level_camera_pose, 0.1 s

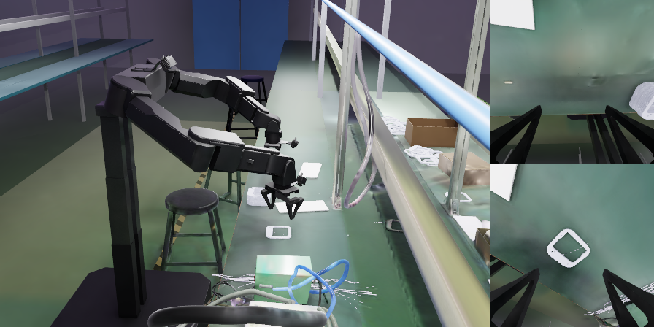R 122 724 1519, 0 100 0, 63 0 -77, 99. L 115 721 1991, -2 100 -1, -12 -1 -99, 99. Camera 809, 0 34 94, 100 0 0
R530681630500600500563500423099 L529680748498600499488499401099

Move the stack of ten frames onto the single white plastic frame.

R530682630499600501563501423100 L529680751499600501489500401100
